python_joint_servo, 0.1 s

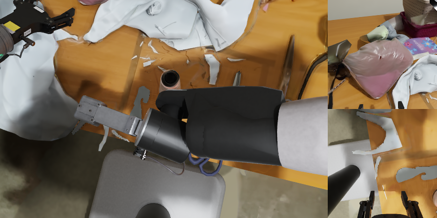R joints 96 8 -122 -107 112 44 -22, 256 68 32, 3 17 -99, 99 -17 0, 51. L joints 8 19 -19 -117 1 53 -43, 465 305 129, 78 -26 -57, -31 -95 2, 70. Camera 214 9 764, 15 4 -99, 24 -97 -1
right.servo_j([1.671, 0.131, -2.127, -1.872, 1.960, 0.769, -0.390])
right.gripper.move(0.051)
left.servo_j([0.142, 0.327, -0.336, -2.044, 0.018, 0.922, -0.744])
left.gripper.move(0.070)

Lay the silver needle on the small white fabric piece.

right.servo_j([1.699, 0.038, -2.149, -1.810, 1.814, 0.846, -0.205])
right.gripper.move(0.052)
